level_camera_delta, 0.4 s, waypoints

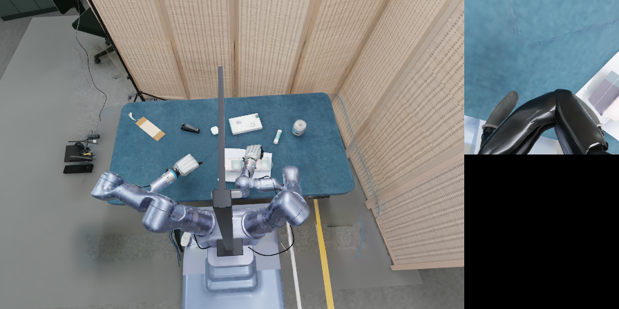R 108 1175 578, -1 100 1, -5 -1 100, 98, tips -33 76 129, -40 163 129, -40 74 83, -54 74 72, -70 70 65. L -217 1169 522, 25 97 6, 79 -24 56, 54, tips 20 89 122, 36 140 135, 38 78 89, 45 79 65, 59 73 55. Camera 1271, -1 89 46, 100 1 0

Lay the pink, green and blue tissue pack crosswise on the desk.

R475507496498501499500 L528506506503514507492t499502498i500497500
